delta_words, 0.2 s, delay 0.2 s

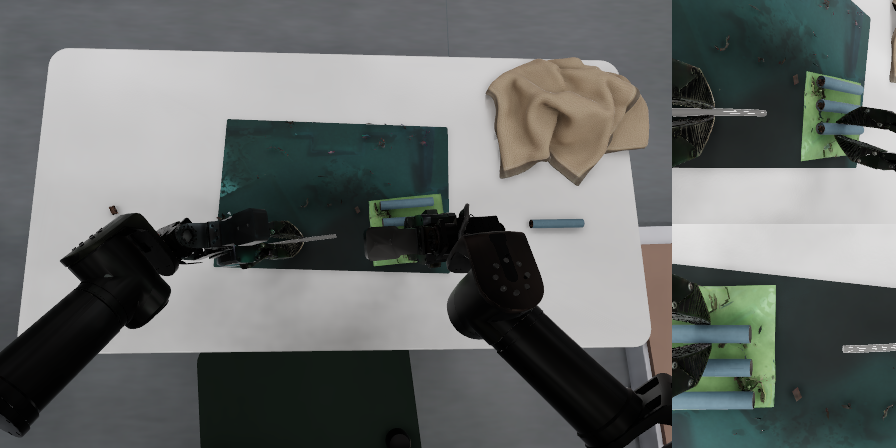R 184 827 119, -10 99 14, -8 -14 99, 17. L -30 833 115, 70 71 11, 15 1 -99, 6. Camera 850, 5 98 17, 100 -5 0

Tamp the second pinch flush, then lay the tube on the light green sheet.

R right 0 tipaway 0 open 14 L left 1 near 1 tipaway 0 open 16
